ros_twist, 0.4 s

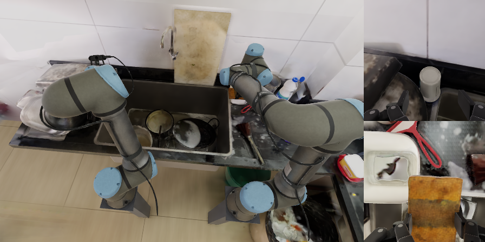R 586 -274 152, 0 0 -100, -100 -10 0, 62. L 668 524 164, 74 20 -64, 26 -97 0, 77. Camera -169 3 1008, 53 3 -85, 9 -100 2

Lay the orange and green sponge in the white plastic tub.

right_twist: {linear: {x: 0.212, y: -0.115, z: 0.024}, angular: {x: 0.00, y: -0.01, z: -0.11}}
right_gripper: {position: 0.023}
left_twist: {linear: {x: 0.000, y: 0.000, z: 0.000}, angular: {x: 0.00, y: 0.00, z: 0.00}}
left_gripper: {position: 0.078}
